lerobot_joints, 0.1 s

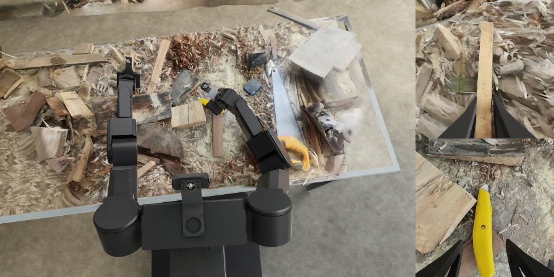R joints -35 15 33 -76 -32 23 75, 517 -85 74, 29 30 -91, 76 -65 4, 53. L joints 50 -10 -7 29 -2 -6 -31, 703 301 45, 72 10 -69, -6 -98 -21, 19. Camera -18 -45 1292, 29 0 -96, -5 -100 -1
{"right_j1.pos": -35.2, "right_j2.pos": 15.0, "right_j3.pos": 32.6, "right_j4.pos": -76.0, "right_j5.pos": -31.6, "right_j6.pos": 22.9, "right_j7.pos": 75.2, "right_grip.pos": 53, "left_j1.pos": 49.5, "left_j2.pos": -9.6, "left_j3.pos": -6.6, "left_j4.pos": 28.8, "left_j5.pos": -2.2, "left_j6.pos": -6.5, "left_j7.pos": -30.9, "left_grip.pos": 19}

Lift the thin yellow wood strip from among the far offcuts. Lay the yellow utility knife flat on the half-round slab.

{"right_j1.pos": -34.9, "right_j2.pos": 14.9, "right_j3.pos": 32.8, "right_j4.pos": -75.4, "right_j5.pos": -31.4, "right_j6.pos": 22.4, "right_j7.pos": 74.6, "right_grip.pos": 54, "left_j1.pos": 49.5, "left_j2.pos": -9.6, "left_j3.pos": -6.6, "left_j4.pos": 28.8, "left_j5.pos": -2.2, "left_j6.pos": -6.5, "left_j7.pos": -30.9, "left_grip.pos": 0}
